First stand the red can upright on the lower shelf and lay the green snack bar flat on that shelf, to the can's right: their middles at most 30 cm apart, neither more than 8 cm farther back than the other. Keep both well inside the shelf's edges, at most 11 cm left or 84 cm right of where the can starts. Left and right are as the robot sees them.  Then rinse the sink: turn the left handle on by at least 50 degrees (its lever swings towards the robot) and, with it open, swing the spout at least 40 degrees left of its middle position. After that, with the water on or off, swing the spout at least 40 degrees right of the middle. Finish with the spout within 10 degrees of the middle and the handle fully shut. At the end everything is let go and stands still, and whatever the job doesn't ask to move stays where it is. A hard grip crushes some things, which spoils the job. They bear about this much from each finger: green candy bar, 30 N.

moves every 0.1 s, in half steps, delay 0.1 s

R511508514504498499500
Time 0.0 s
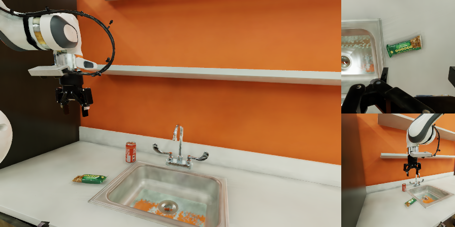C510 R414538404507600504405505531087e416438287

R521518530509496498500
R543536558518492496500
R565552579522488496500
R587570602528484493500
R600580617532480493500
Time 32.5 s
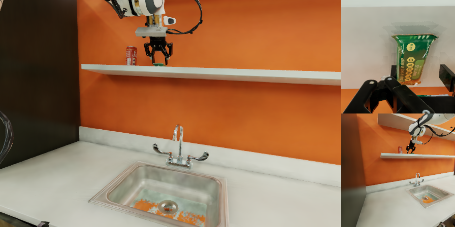C510 R485476473512589544404500527066e439449334

R504502499
R504502499
R504502499
R504502499
hold
hold
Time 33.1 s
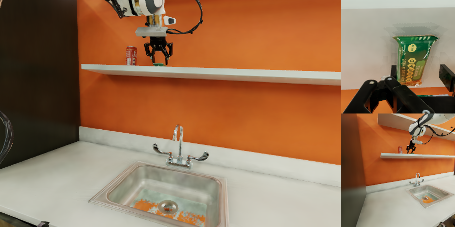C510 R485477472512589544404500527066e439449333

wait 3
R494494482
R489488463
R478480423
R465470388
R453468349
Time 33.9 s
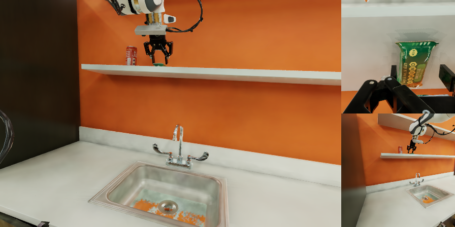C510 R485476468513589543404500528066e437446329

R443470324
R436490309503500500500
R434510303503502500500
R434568338504514499500
R437616377506526501500
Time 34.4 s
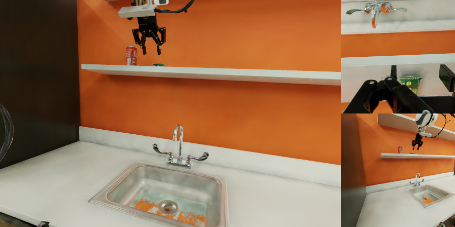C510 R477471440514590541405501531066e425438305

R446662431506538501500
R455686472504546499500
R466692496503550498500
R473686508502552496500
R478676517503552498500
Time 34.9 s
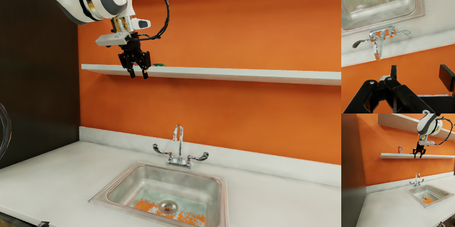C510 R467501429523590537416500554066e414438292

R484670528503552498500
R489666547506552501500
R493664566507554502500
R502656590509552505500
R507648609511552507500
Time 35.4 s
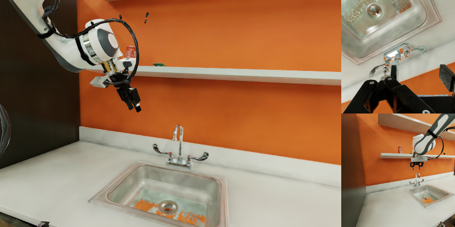C510 R464535431537589526439503579066e418439304

R515634633515550509500
R523626652514550512500
R531622666514552512500
R533624675514554512500
R540624664512550509500
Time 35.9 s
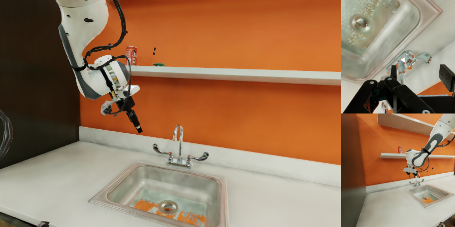C510 R467559448541589520466495594066e438447329

R549624650509544505500
R560610613507532502500
R567594582506522501500
R568572551503512498500
R564556533503506498500
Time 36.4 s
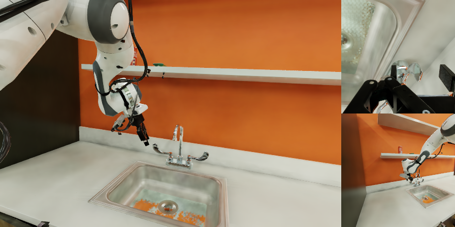C510 R476581465541590515487490599066e449465350

R554542526
R544534524
R529522523
R516512523
R509506524
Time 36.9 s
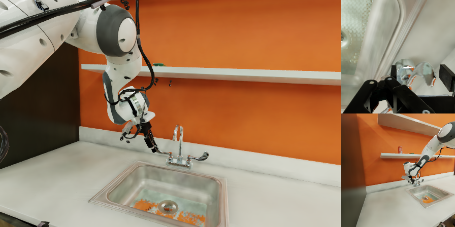C510 R485588465542590514489490599066e453470354

R503502523
R504502522
R504502522
R502502519
R501504514
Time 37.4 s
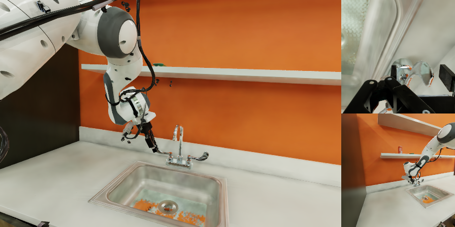C510 R485588467542589515489489599066e453471355

R499504508
R498502504
hold
hold
R502496496
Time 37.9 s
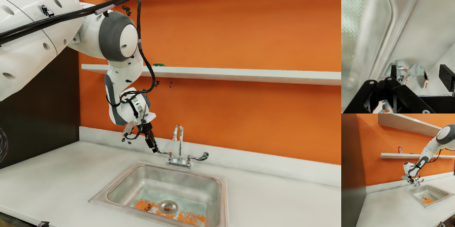C510 R485589469542589515488488599066e453473356

R502498496
R502498496
R500496497
R500496497
R499496498
R499496498
R499496493499494498460
R500494487499490498460
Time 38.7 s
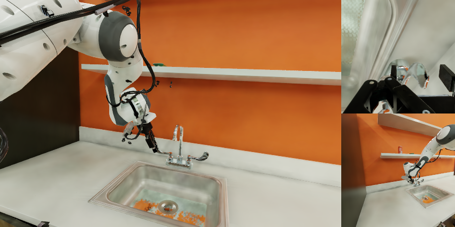C510 R485589469542589515489488599064e453473355

R500494474496478498461
R502496460493468498471
R505496445490458497482
R510494431490450497492
R516492424489442496500
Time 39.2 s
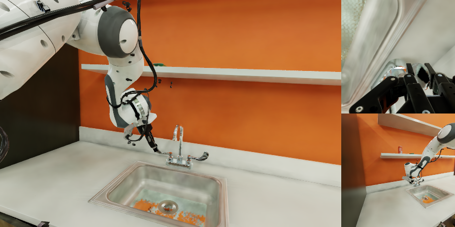C510 R485589467541589521474489596023e454471353

R523492416488438494500
R531492413487436493500
R535492414487436493500
R536490423487438493500
R538490432488438491500
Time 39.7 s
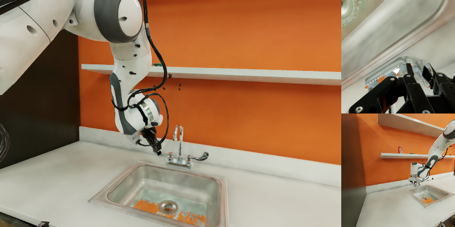C510 R490590457534589531441495580024e459465345

R535490444490444490500
R530490454491450492500
R521490466492462493500
R513490472493470495500
R504490479496480498500
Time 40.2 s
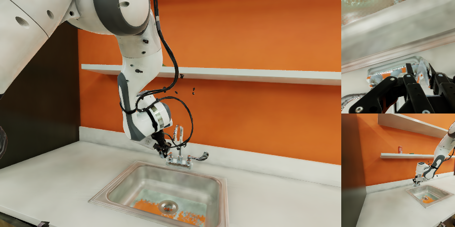C510 R497589450528589536420501560024e464464340

R498492484497488500500
R490490487497498500536
R484490490498504501536
R479482483498508501533
R474476477500510500523
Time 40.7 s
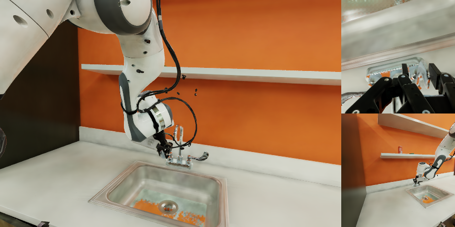C510 R497590449527589537417502556041e464463338

R467456455500508500514
R462440436
R479414425499498498500
R497396418499494498500
R528384425497486500500
